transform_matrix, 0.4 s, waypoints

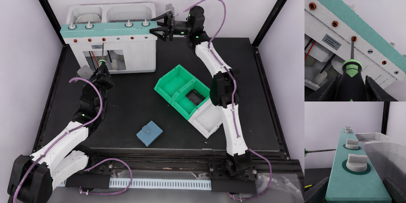R 539 52 312, 4 100 3, 100 -4 -1, 57. L 331 252 272, 100 7 -4, 8 -78 62, 31. Camera -176 22 955, 47 3 -88, 4 -100 -1
right matrix: 0.014 0.999 0.038 0.539 -0.027 -0.037 0.999 0.052 1.000 -0.015 0.027 0.312; gripper: 0.057
left matrix: -0.011 0.079 0.997 0.331 0.617 -0.784 0.070 0.252 0.787 0.616 -0.040 0.272; gripper: 0.031

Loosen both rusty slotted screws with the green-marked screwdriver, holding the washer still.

right matrix: 0.020 0.999 0.045 0.541 -0.027 -0.045 0.999 0.050 0.999 -0.021 0.027 0.311; gripper: 0.051
left matrix: 0.061 0.103 0.993 0.331 -0.171 -0.979 0.112 0.225 0.983 -0.177 -0.042 0.273; gripper: 0.019
